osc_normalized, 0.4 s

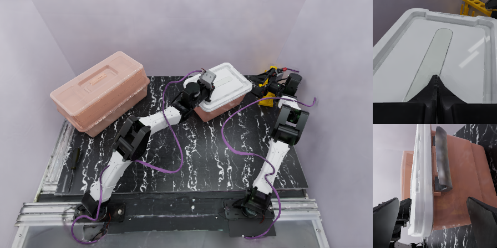R 580 -393 141, 68 72 -10, 9 -23 -97, 91. L 525 -188 173, 74 -67 -3, -67 -74 -1, 0. Camera -153 -28 897, 54 -3 -84, -2 -100 2

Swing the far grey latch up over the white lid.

[0.074, 0.054, 0.005, -0.017, 0.002, -0.045, -0.99, -0.002, -0.001, 0.000, 0.004, -0.002, -0.002, 1.00]
